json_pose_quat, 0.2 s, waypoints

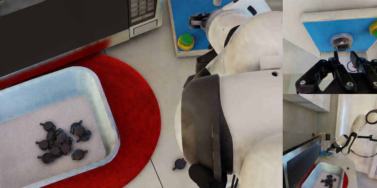R 752 -284 76, 68 -23 -70, 31 95 -1, 33. Camera 162 90 954, 45 -14 -88, -31 -95 0
{"arm": {"position": [0.752, -0.284, 0.076], "rotation": [0.384, 0.144, 0.910, -0.064], "gripper": 0.033}}

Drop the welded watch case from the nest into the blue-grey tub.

{"arm": {"position": [0.759, -0.289, 0.068], "rotation": [0.376, 0.145, 0.913, -0.062]}}
